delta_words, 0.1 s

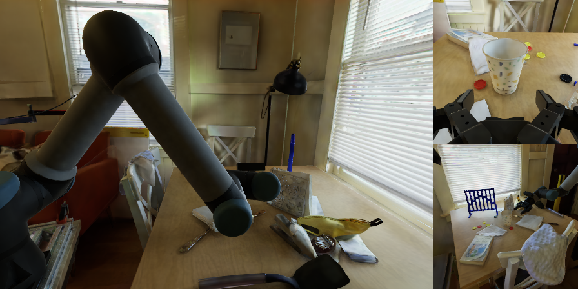R 107 353 757, -9 44 89, 100 0 10, 85. Camera 443, 0 23 97, 100 -2 0

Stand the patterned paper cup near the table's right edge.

R down 13 away 14 tipaway 1
